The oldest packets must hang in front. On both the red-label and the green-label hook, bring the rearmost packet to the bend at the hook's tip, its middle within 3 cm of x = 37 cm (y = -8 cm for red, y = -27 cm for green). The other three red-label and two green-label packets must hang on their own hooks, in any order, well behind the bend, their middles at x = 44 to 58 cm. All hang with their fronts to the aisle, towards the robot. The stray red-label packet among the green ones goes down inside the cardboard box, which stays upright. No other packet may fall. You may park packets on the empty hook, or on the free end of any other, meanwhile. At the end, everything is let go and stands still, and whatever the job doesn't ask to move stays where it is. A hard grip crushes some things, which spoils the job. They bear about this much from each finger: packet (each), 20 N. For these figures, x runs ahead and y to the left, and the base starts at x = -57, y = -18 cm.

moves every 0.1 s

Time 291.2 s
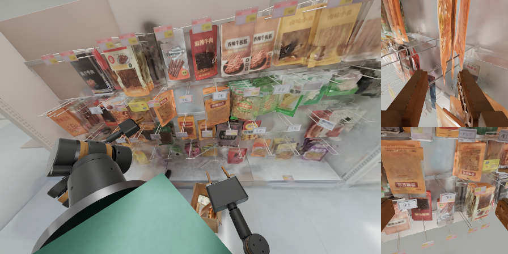C539 R509642338474495597403501474072e530636191 L402618434575491565434500575020e356614310 E549543

hold
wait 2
L505500503500499500500
L511499507
L512498507500498499500
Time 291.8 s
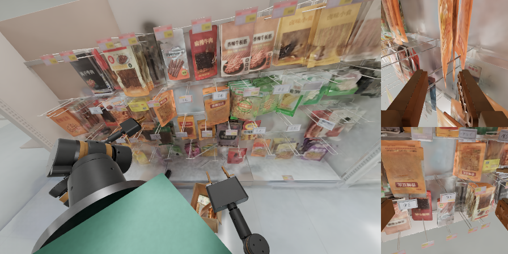C539 R507638339475495597403501475072e527633192 L402614436575491566434499575020e354611312 E549543

L512498507
L513498508500499500500
L512498508500498500500
L510498506
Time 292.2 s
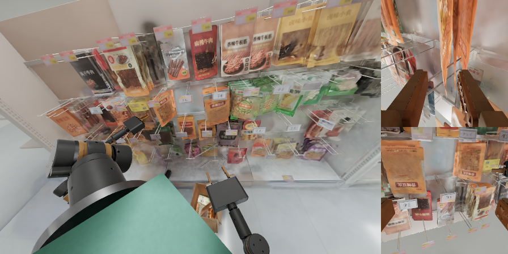C539 R507638339475495597403501475072e527633192 L408613440573491568432500573020e356613314 E549543

L510499506
L511499507500499500500
L512498508
L512498507500499500500
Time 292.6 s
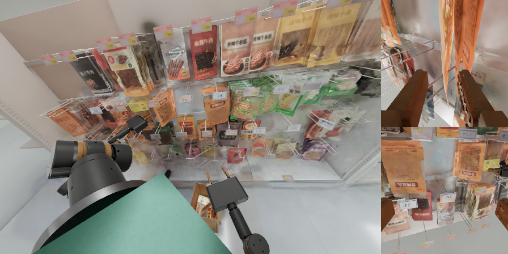C539 R507638339475495597403501475072e527633192 L412613443572491569430500572020e357614316 E549543

L512498507500498500500
L512498508
L509499506
L508499506
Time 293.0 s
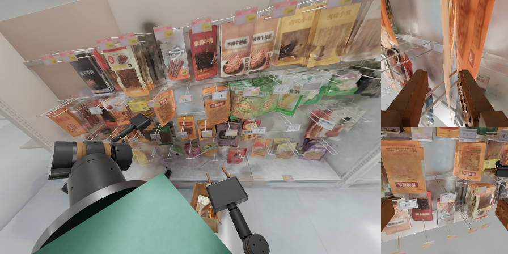C539 R507638339475495597403501475072e527633192 L416612446571491570429500571020e359616318 E549543

L509498508
L509498508
L507499507
L506499506
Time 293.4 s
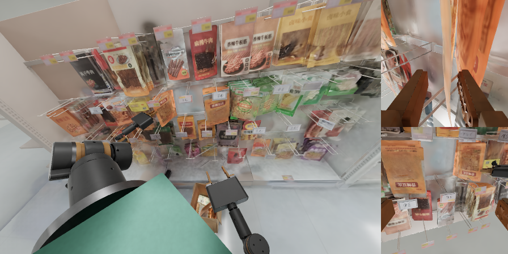C539 R507638339475495597403501475072e527633192 L419612449571491570430500571020e360616321 E549543

L506498505
L506499505
L505499505
L505499504
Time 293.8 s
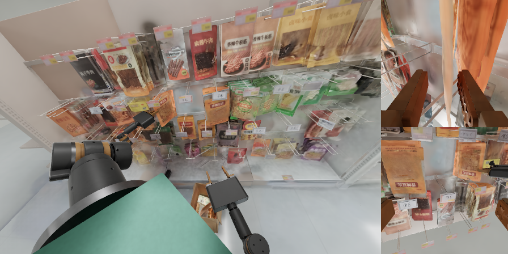C539 R507638339475495597403501475072e527633192 L421611451571491570430500571020e361616323 E549543

L504499503
L504499503
L504499503
L502500502
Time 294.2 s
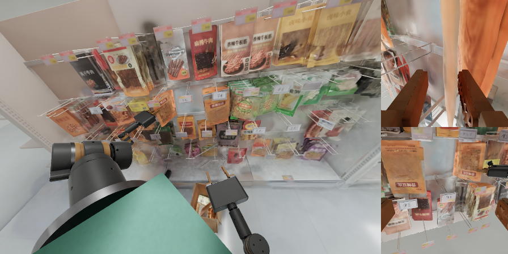C539 R507638339475495597403501475072e527633192 L423611452571491570430500571020e361616325 E549543

L502500502500499500493
L503499503500499500493
L503499502
L502500502
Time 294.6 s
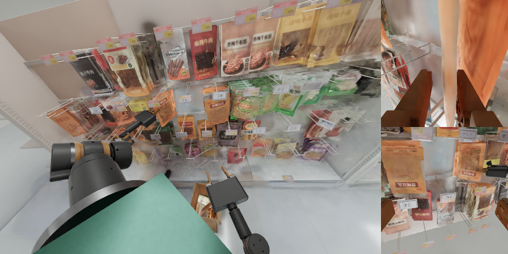C539 R507638339475495597403501475072e527633192 L424611453570491571429500570014e362617325 E549543

L502499502
L502499502
L502500502
L502500502
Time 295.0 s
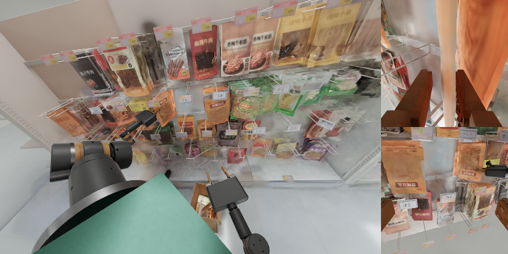C539 R507638339475495597403501475072e527633192 L424611454570491571429500570014e362617326 E549543

L502499502
L502499502
L502500502
L502500502
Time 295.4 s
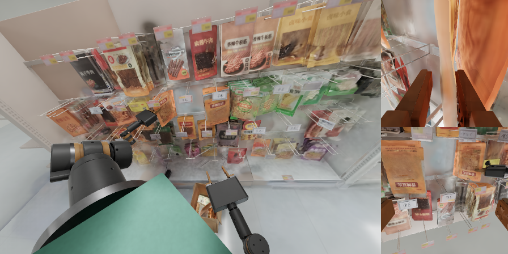C539 R507638339475495597403501475072e527633192 L425611455570491571429500570014e363617327 E549543

L502499502
hold
L501500500501500500491
L500500500500500500491
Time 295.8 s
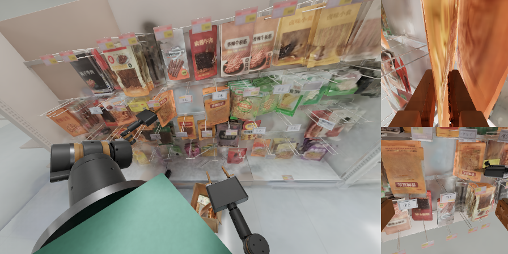C539 R507638339475495597403501475072e527633192 L426610455570490571429500570006e363617328 E549543

hold
hold
hold
hold
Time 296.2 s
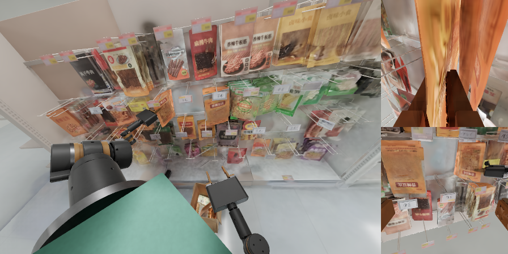C539 R507638339475495597403501475072e527633192 L426610455570490571429500570004e363617328 E549543

hold
hold
hold
hold
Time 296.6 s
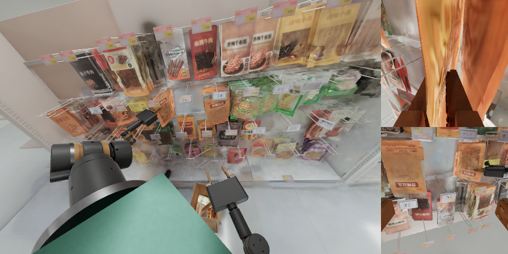C539 R507638339475495597403501475072e527633192 L426610455570490571429500570004e363617328 E549543

hold
L498497497500507500500
L496495493500513500500
L494498494497513501500
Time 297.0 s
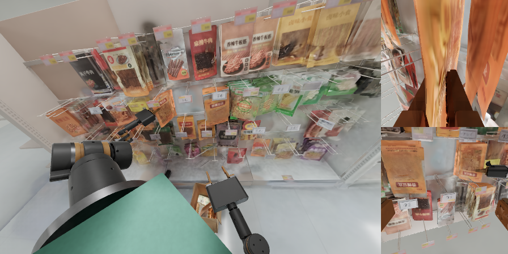C539 R507638339475495597403501475072e527633192 L425610454577491564436501577004e360613331 E549543

L495498493495514501500
L496499493495514501500
L496499493495514500500
L495499494494514500500
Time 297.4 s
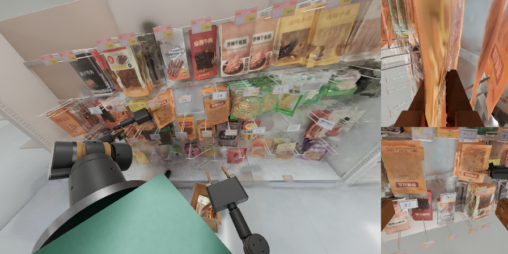C539 R507638339475495597403501475072e527633192 L422609450590495544457508590004e357601342 E549543

L496499494494514500500
L496499495495512500500
L497499494495512499500
L497498492494514498500
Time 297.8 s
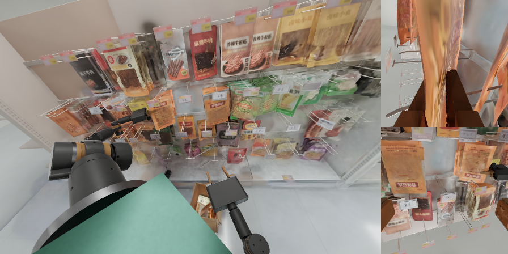C539 R507638339475495597403501475072e527633192 L421608446597496524476517596004e360594353 E549543

L498497492493515498500
L498497491493512498500
L499497489492509498500
L499498492494505499500
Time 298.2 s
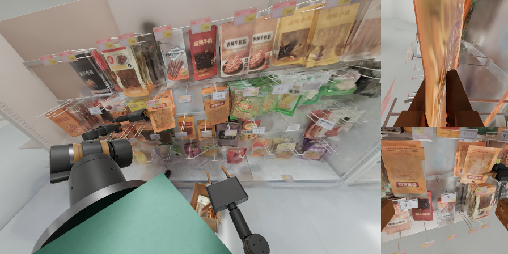C539 R507638339475495597403501475072e527633192 L420608441600495508493528596004e365589363 E549543

L499497492496504499500
L499498487494506499500
L499498488493505499500
L498499488496506498500
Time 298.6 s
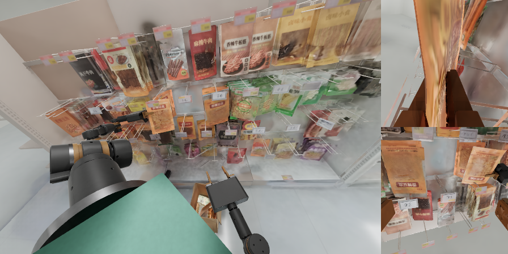C539 R507638339475495597403501475072e527633192 L419607437600494503500536593004e366588364 E549543

L498500486499508497500
L499499488500508497500
L499500492500506498500
L499497493
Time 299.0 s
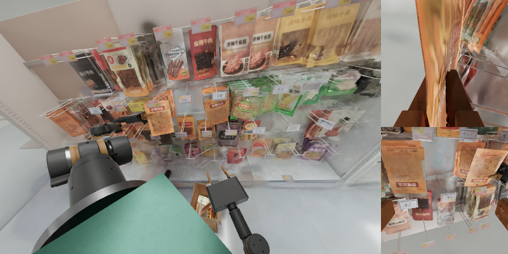C539 R507638339475495597403501475072e527633192 L418607432599490491512537592004e371589370 E549543

L500493490
L498497490
L497498491
L498496490
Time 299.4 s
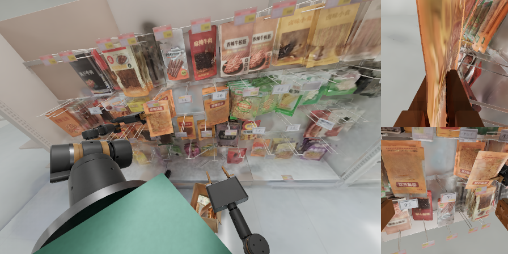C539 R507638339475495597403501475072e527633192 L418604428599490490513536592004e365588363 E549543

L498498489
L498500489
L499504492
L499508496
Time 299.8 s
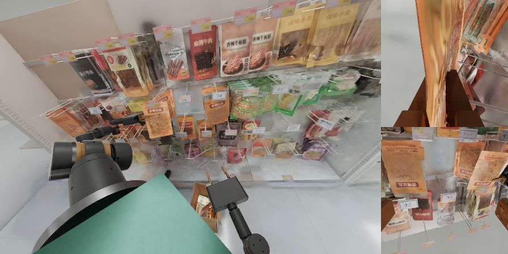C539 R507638339475495597403501475072e527633192 L418605424599490490512537592004e361589359 E549543

L500508498
L500508498
L500508498
L500508498
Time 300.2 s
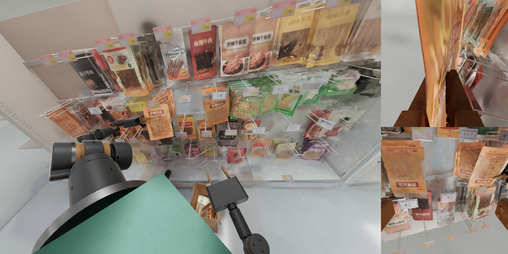C539 R507638339475495597403501475072e527633192 L418609423599491490512537592004e362591359 E549543

L500507498
L500506498
L500505499
L500505499
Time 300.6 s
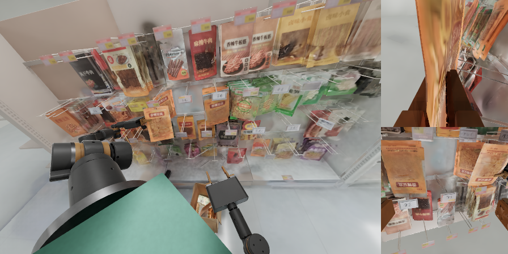C539 R507638339475495597403501475072e527633192 L418611423599491490512537592004e362592359 E549543

L500505499
L500505499
L500503499
L500503499
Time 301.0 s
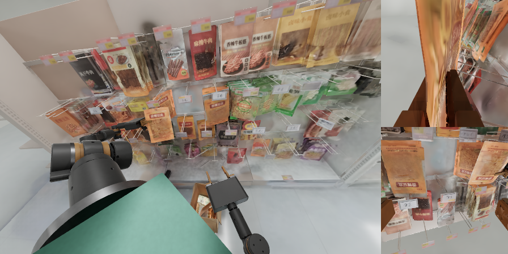C539 R507638339475495597403501475072e527633192 L418614422599491490512537592004e363592359 E549543

L500503499
L500503499
L500502499
L500502500
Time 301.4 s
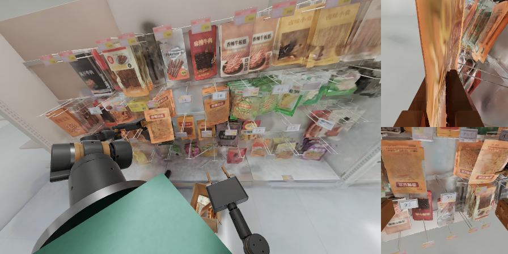C539 R507638339475495597403501475072e527633192 L418615422599491490512537592004e363593359 E549543

L500502500
L500502499
L500502499
L500502499
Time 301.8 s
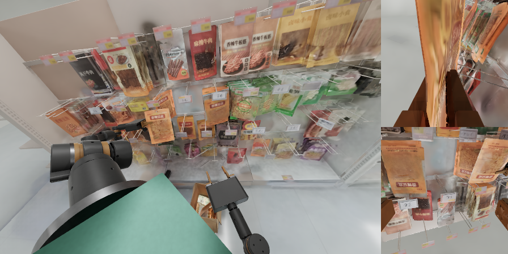C539 R507638339475495597403501475072e527633192 L418616422599491490512537592004e364593359 E549543

L500502499
L500502500
L500502500
L500502499
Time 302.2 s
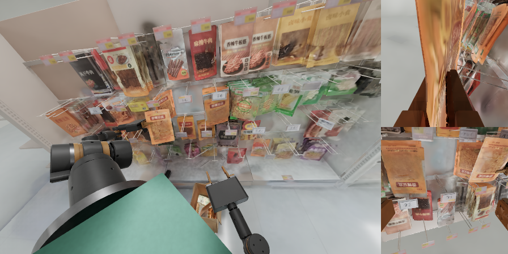C539 R507638339475495597403501475072e527633192 L418617422599491490512537592004e364594359 E549543

L500502499
hold
hold
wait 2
L505501501e501501500
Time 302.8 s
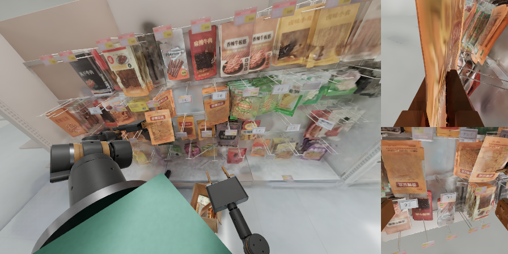C539 R507638339475495597403501475072e527633192 L418617421599490490512537592004e364594359 E549543

L520505502e501504499
L539508502499500500500e502507497
L554508501498501500500e503510496
L564505498e504512496
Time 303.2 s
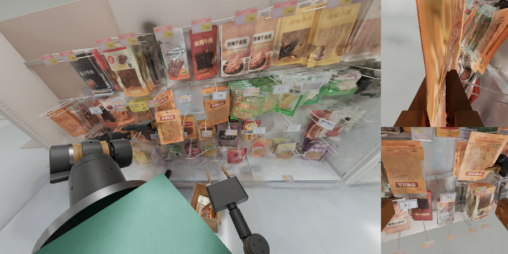C539 R507638339475495597403501475072e527633192 L437621422599491490512538592004e365597358 E549543

L569498494e504512494
L566492490e503512494
L556488490501499499500e503510495
L543486490e503508496
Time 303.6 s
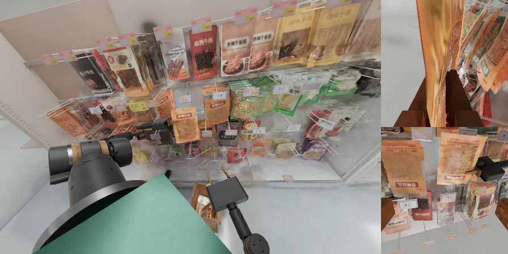C539 R507638339475495597403501475072e527633192 L461619419599491491512538592004e366602356 E549543

L525490493501500499500e503505498
L509495497e501502500
L502499500
hold
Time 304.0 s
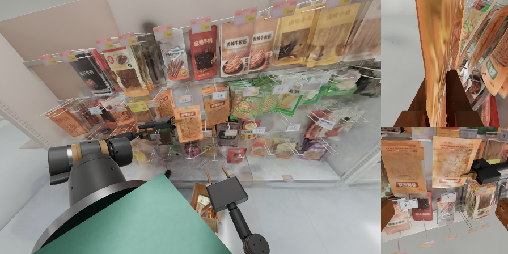C539 R507638339475495597403501475072e527633192 L467616418599490491512537592004e367603356 E549543

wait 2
L500486503500502499500
L500473507500504498500
L500478506
L501490503
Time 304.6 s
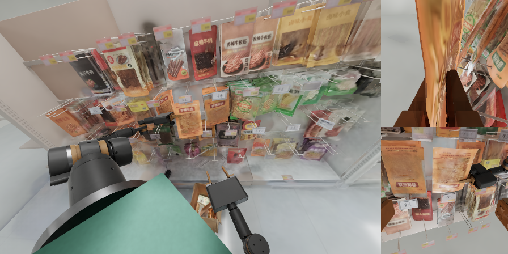C539 R507638339475495597403501475072e527633192 L468608420599488488516536592004e368600359 E549543

L500493502
L500493501
L500491504
L501489506
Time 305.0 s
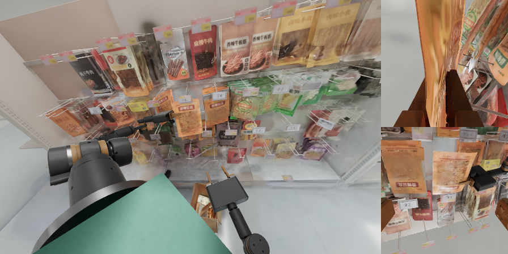C539 R507638339475495597403501475072e527633192 L468605420598488487516537592004e367598360 E549543

L501491508
L501493510
L501497508
L501499505
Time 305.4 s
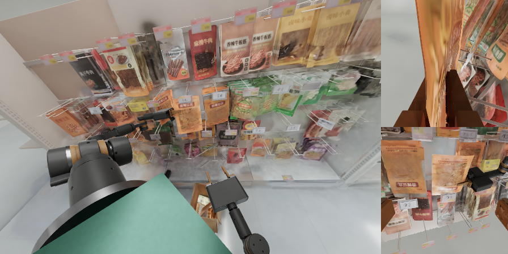C539 R507638339475495597403501475072e527633192 L468603424599488488516537592004e369597362 E549543

L500500503
L500502502
L500503501
L500503500
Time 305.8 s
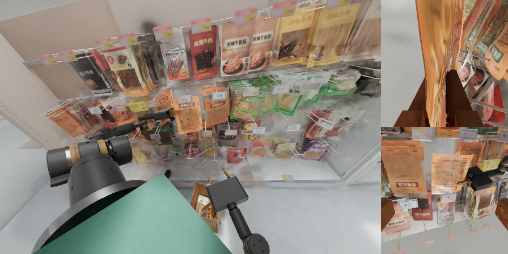C539 R507638339475495597403501475072e527633192 L468604425599488488516537592004e370597363 E549543

L500503500
hold
L500502500
L500503500
